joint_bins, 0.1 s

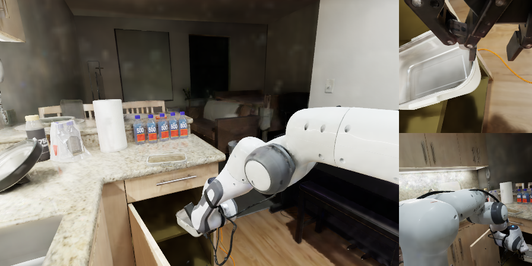R joints 9 90 -5 -63 12 174 85, 746 51 -347, 37 -1 -93, -92 -10 -37, 45. Camera 9 418 356, 87 -42 -25, -44 -90 -3

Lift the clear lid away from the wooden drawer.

127 117 129 111 127 134 122 130
